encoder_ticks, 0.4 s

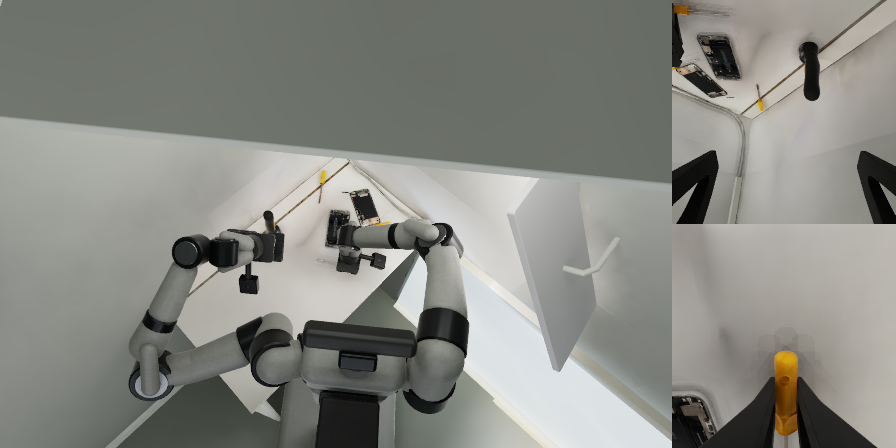R joints -78 1 -107 -78 -113 -49 7, 359 20 27, 8 -3 -100, -99 9 -8, 13. L joints 48 78 110 -140 23 -67 -91, 274 247 319, 54 -4 -84, 1 100 -4, 89. Camera -149 34 1245, 47 3 -88, 10 -99 2
1165,2062,836,1159,761,1493,2131,13,2598,2939,3296,458,2314,1281,1015,89

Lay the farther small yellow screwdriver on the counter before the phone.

1181,2056,833,1174,759,1493,2124,0,2598,2939,3296,458,2314,1281,1015,89
